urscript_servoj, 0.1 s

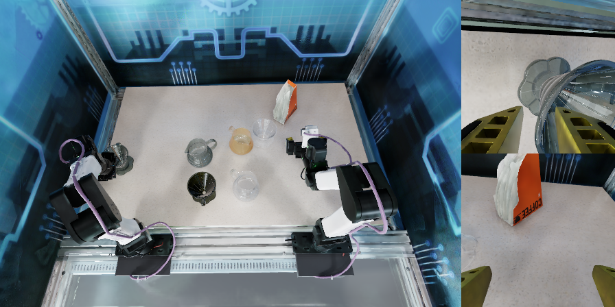R joints 6 89 21 44 9 -3, 381 -289 88, 91 -5 -41, -1 -99 11, 93. L joints 32 83 46 -28 6 -61, 281 460 71, 40 14 -91, 92 -1 40, 31. Camera -157 -12 941, 49 2 -87, -1 -100 -2
servoj([0.1047, 1.5515, 0.3629, 0.7607, 0.1579, -0.0567]) # right
rq_move(0) # right
servoj([0.5624, 1.4517, 0.7970, -0.4801, 0.0997, -1.0657]) # left
rq_move(171) # left

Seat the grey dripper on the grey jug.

servoj([0.5620, 1.4626, 0.7960, -0.4753, 0.0990, -1.0661]) # left
rq_move(172) # left
